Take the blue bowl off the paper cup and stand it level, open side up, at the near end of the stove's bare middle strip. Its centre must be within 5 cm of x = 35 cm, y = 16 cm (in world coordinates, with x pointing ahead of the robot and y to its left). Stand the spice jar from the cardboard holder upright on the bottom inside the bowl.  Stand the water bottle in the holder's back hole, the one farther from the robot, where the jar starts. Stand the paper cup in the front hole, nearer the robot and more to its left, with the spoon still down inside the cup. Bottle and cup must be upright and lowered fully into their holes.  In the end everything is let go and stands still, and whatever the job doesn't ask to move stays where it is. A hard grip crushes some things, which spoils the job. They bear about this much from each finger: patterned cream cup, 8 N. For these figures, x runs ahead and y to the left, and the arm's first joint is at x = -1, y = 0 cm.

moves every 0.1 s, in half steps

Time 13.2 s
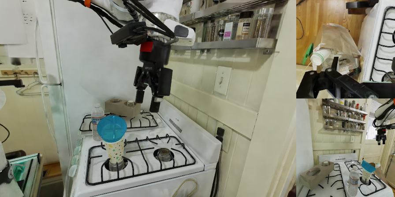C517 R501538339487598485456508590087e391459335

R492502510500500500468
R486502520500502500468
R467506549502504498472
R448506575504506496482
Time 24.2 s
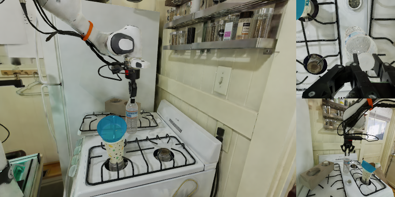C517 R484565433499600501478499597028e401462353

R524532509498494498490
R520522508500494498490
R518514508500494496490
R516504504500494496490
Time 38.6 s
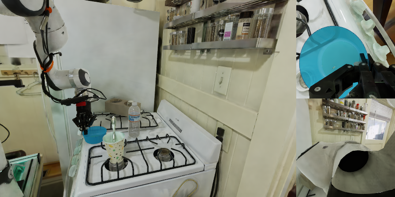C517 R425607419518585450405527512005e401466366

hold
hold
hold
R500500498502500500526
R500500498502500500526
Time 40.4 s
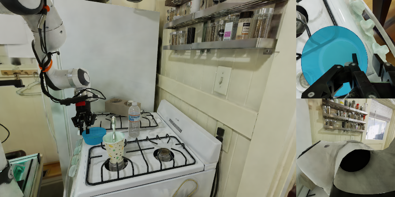C517 R425606419518585451405527513030e400466365

R491424546
R512404570504502502500
R532396585510504504500
R564398599518506508500
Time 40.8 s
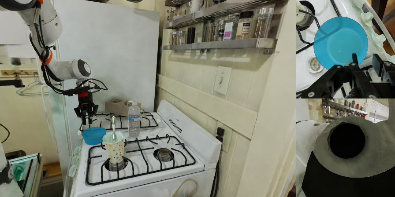C517 R426594429517588456405526515030e397464363

R588402604522508510500
R606408608524510511500
R612412610524512513500
R612416614524512515500
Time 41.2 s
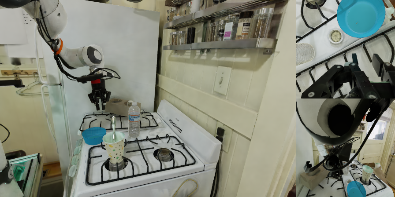C517 R442579444514594470405522524030e398464361

R609420620524510515500
R609426624524510517500
R609430626524510517500
R611448624524510519500
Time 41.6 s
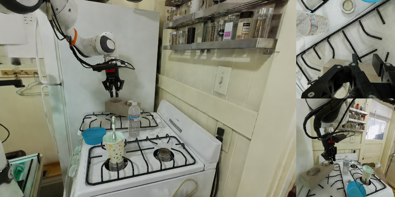C517 R457565461510598485406514531030e405466364

R613462624524510519500
R600492610520510520530
R588516598518508518530
R566532573512506516527
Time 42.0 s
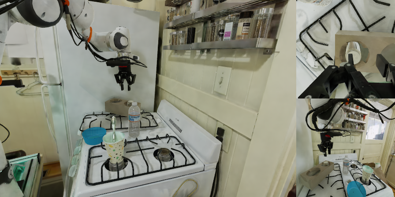C517 R471560474505600497407506536048e415472369

R547536557508504514517
R531530539506502510508
R521522528504500508500
R512518520502500506500
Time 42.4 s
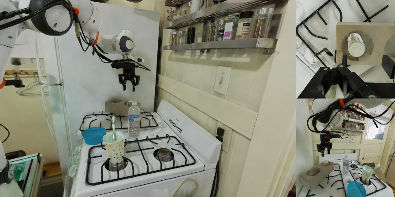C517 R475562479502600500407502537061e420476372

R510516516
R508516514
R508518514
R508518512
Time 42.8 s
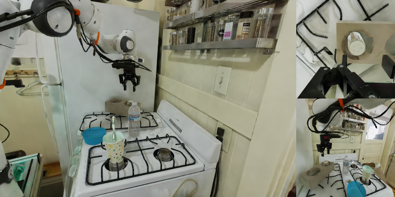C517 R475562479501600500407501538061e420477373

R506514510
R502508506
hold
R496494498
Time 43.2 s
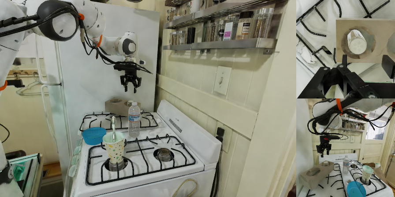C517 R476565481500600501407499538061e422479374

R496492496
R496494492
R498496490
R498498490
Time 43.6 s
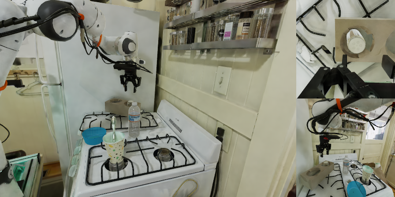C517 R476564481499600501407499537061e422479374

R500498492
R500498494
R500496494
R500496494
R500498494
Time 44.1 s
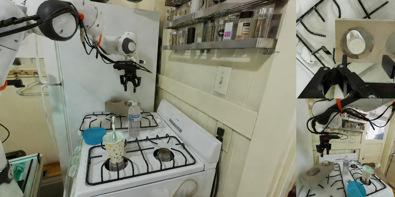C517 R476564481499600500407499537061e422479374

R500500496
R500502496
R500504496
R500504496
R502514496
R504524498
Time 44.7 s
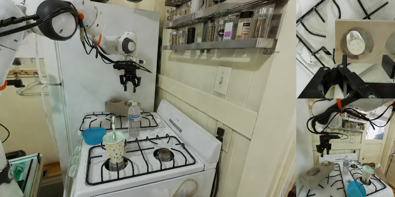C517 R476564480499600500407499537061e422479374

R506550500
R510572504
R512586512
R514592516
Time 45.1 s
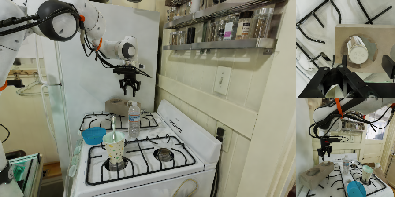C517 R475572478499600498407499537061e423479374

R514582520
R512570522
R510552522504502496500
R508538522504502496500
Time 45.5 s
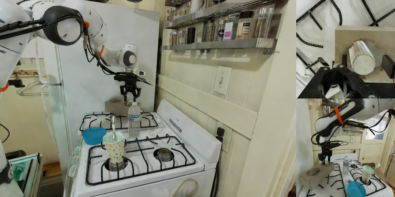C517 R476581478498600498407499536061e425482376

R508524522504502496500
R508516522506502496500
R508512522506504496500
R508512522504504496500
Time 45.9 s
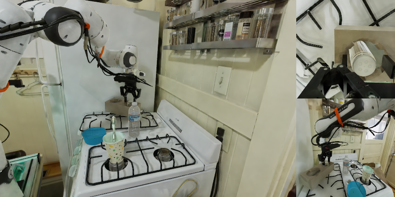C517 R476582479498600498407499536061e426482376

R508512520504504496500
R508512520504504496500
R506512518
R504510514
